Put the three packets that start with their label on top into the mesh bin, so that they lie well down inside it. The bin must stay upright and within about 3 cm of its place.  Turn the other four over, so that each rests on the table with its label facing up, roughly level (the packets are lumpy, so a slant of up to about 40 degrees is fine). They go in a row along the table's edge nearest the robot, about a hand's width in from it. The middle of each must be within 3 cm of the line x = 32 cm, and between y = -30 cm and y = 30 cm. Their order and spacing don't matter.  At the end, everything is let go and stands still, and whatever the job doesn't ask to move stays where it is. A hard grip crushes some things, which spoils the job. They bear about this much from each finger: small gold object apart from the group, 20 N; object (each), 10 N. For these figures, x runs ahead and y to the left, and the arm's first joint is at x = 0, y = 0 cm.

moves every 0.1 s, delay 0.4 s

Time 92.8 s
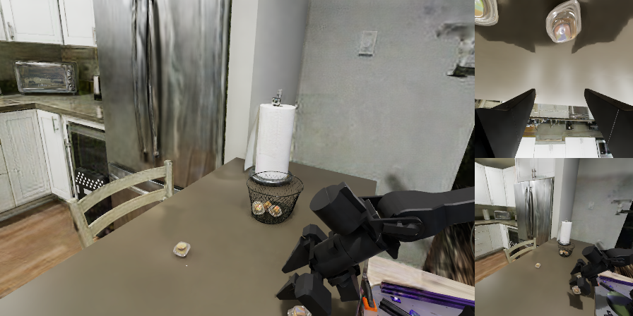C521 R527603356437575522471503404064

R491496505500503500500
R482493511500505501500
R472490517500507501500
R464489522501509502500
R458490527502510503500
R454493530501512503500
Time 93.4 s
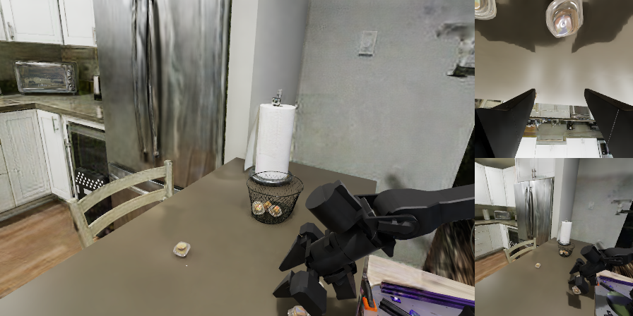C521 R524602358438574524467503406064

R451496534501512503500
R451500536501513504500
R452505537502513504500
R454509537502513504500
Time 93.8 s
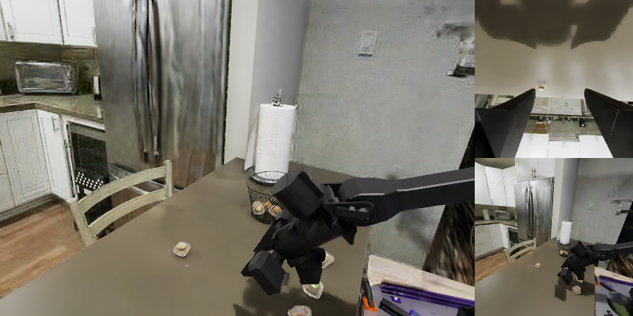C521 R507598368439572533455503411064

R458513537502513504500
R463516534501512504500
R470518532501511504500
R475517527501509503500
